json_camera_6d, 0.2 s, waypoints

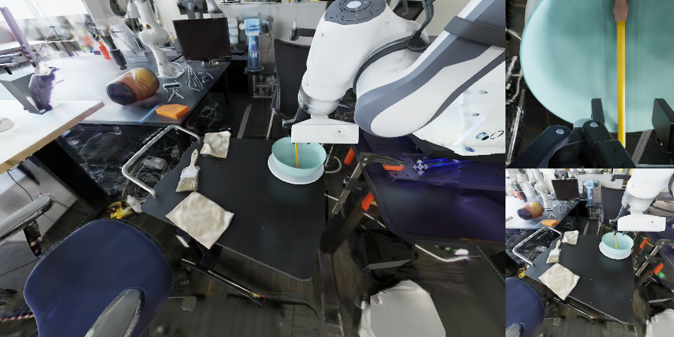R 154 -91 555, 5 36 93, -100 -2 7, 40. Camera 437, -2 -71 -70
{"arm": {"position": [0.154, -0.091, 0.555], "rotation": [-0.047, 0.932, -0.360, -0.997, -0.024, 0.067], "gripper": 0.040}}

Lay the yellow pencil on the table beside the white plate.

{"arm": {"position": [0.154, -0.082, 0.581], "rotation": [0.005, 0.933, -0.360, -1.000, 0.012, 0.018], "gripper": 0.040}}
